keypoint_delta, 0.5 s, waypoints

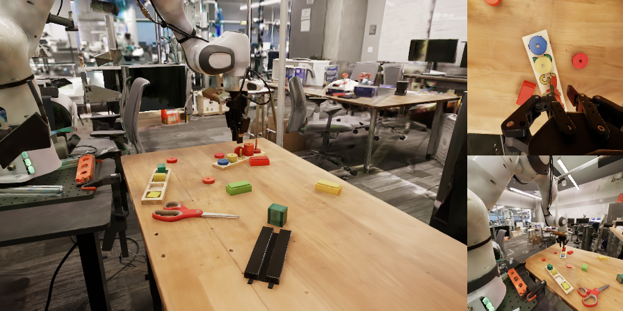R 12 313 1052, 1 100 0, -47 0 88, 25. Camera 389, 0 34 94, 100 0 0

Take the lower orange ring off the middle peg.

R494529487494501504500500497
